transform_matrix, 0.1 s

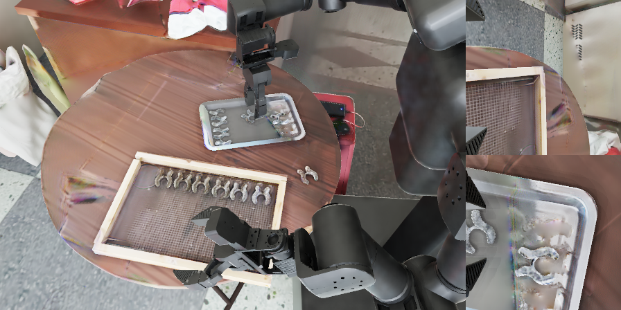R 348 -286 33, 0 0 -100, -44 90 0, 57. L 480 222 133, 80 -14 -59, -17 -99 2, 108. Camera 347 520 846, 5 -61 -79, -100 -8 0
right matrix: -0.896 -0.444 -0.003 0.348 -0.444 0.896 -0.003 -0.286 0.004 -0.002 -1.000 0.033; gripper: 0.057
left matrix: 0.579 -0.166 0.798 0.480 -0.084 -0.986 -0.144 0.222 0.811 0.016 -0.585 0.133; gripper: 0.108

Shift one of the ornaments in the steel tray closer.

right matrix: -0.805 -0.593 0.005 0.356 -0.593 0.805 -0.001 -0.284 -0.003 -0.004 -1.000 0.034; gripper: 0.056
